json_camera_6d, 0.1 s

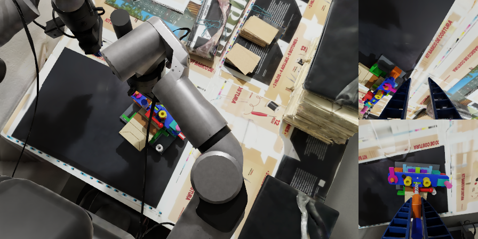R -77 -61 775, 0 21 98, 81 58 -13, 17. L -240 -217 850, 6 28 96, -6 -96 28, 32. Camera 971, 0 -22 -98
{"right": {"position": [-0.077, -0.061, 0.775], "rotation": [0.593, -0.786, 0.173, 0.805, 0.580, -0.125], "gripper": 0.017}, "left": {"position": [-0.240, -0.217, 0.850], "rotation": [-0.997, 0.075, 0.036, -0.062, -0.957, 0.282], "gripper": 0.032}}

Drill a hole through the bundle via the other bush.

{"right": {"position": [-0.070, -0.052, 0.776], "rotation": [0.592, -0.786, 0.177, 0.806, 0.579, -0.123], "gripper": 0.003}, "left": {"position": [-0.240, -0.217, 0.850], "rotation": [-0.997, 0.075, 0.035, -0.062, -0.957, 0.282], "gripper": 0.032}}
